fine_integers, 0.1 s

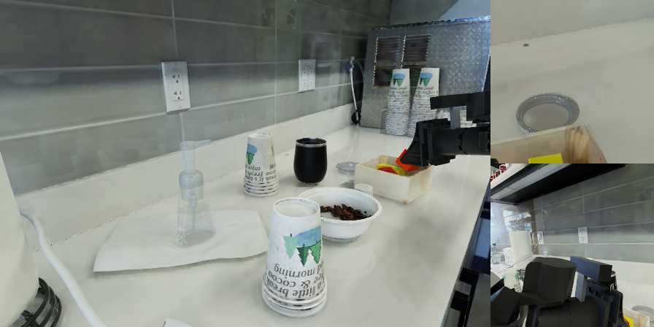R 409 -220 74, 95 -23 -23, -24 -97 -1, 29. Camera 72 540 315, 76 -57 -31, -61 -79 -3
40870,-22021,7432,23424,-2892,18536,2935

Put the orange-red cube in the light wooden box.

40677,-21947,7200,23492,-2985,18452,1555
